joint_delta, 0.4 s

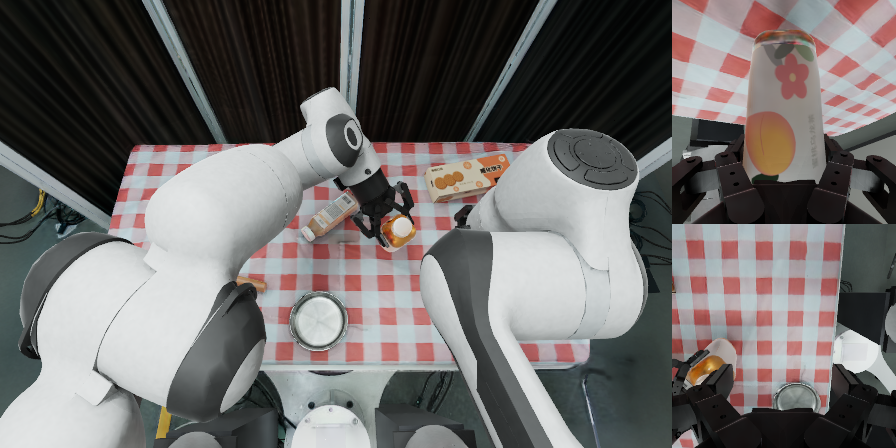R joints 0 -41 -1 -153 0 113 45, 332 -252 315, 1 1 -100, -100 1 -1, 85. L joints -31 36 3 -94 -48 102 -81, 459 -183 153, -56 -50 -66, 56 -82 14, 58. Camera 167 -45 893, 39 -1 -92, -2 -100 0

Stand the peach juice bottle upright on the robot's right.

L490541476530449503430460
